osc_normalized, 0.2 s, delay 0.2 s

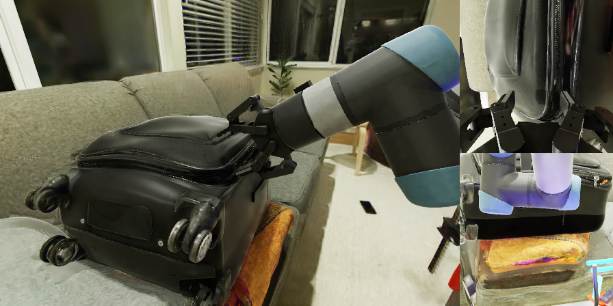R 767 -16 399, 84 2 -54, -54 0 -84, 60. Camera 590 325 570, 43 -80 -40, -89 -46 -3

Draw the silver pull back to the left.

[-0.059, -0.238, -0.001, -0.208, 0.034, 0.163, 0.40]
